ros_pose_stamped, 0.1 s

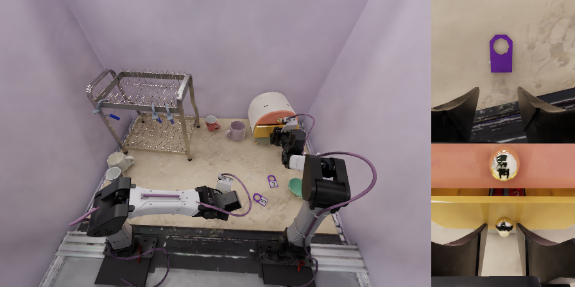R 527 -335 134, 97 12 -20, 13 -99 -1, 45. L 147 -35 58, 47 -12 -87, -28 -96 -2, 60. Camera -91 -47 801, 63 4 -78, 4 -100 -1
right_pose: {position: {x: 0.5265, y: -0.3348, z: 0.1335}, orientation: {x: -0.775, y: -0.045, z: -0.629, w: 0.044}}
right_gripper: {position: 0.0445}
left_pose: {position: {x: 0.1468, y: -0.0352, z: 0.0577}, orientation: {x: 0.958, y: -0.138, z: 0.251, w: 0.026}}
left_gripper: {position: 0.0598}

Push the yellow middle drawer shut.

right_pose: {position: {x: 0.5402, y: -0.3361, z: 0.1481}, orientation: {x: -0.763, y: -0.040, z: -0.644, w: 0.037}}
right_gripper: {position: 0.0439}
left_pose: {position: {x: 0.1469, y: -0.0352, z: 0.0577}, orientation: {x: 0.958, y: -0.138, z: 0.251, w: 0.026}}
left_gripper: {position: 0.0596}
